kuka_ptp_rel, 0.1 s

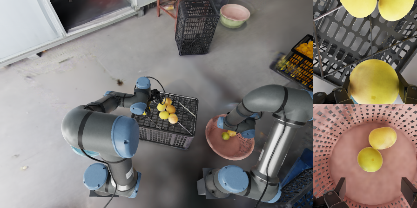R joints -103 -134 -129 -7 90 21, 398 -548 167, 0 0 -100, -58 -82 0, 80. L joints -99 -102 -122 -45 90 58, 442 115 389, 0 0 -100, -93 -37 0, 64. Camera -109 44 1409, 51 0 -86, 2 -100 1

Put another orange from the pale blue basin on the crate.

R: GRIP(80.2)
L: PTP_REL {A1 -1.35, A2 -1.58, A3 1.17, A4 0.48, A5 0.01, A6 -0.67}
L: GRIP(24.4)
